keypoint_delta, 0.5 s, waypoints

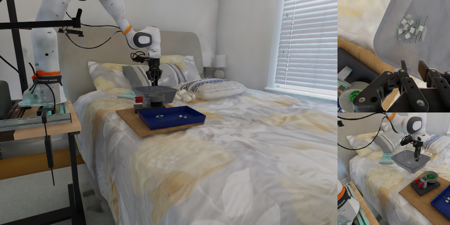R -90 184 1421, 1 100 1, 62 -1 78, 29. Camera 344, 0 25 97, 100 0 0

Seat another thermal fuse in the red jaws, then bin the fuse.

R552499337509503529472493537
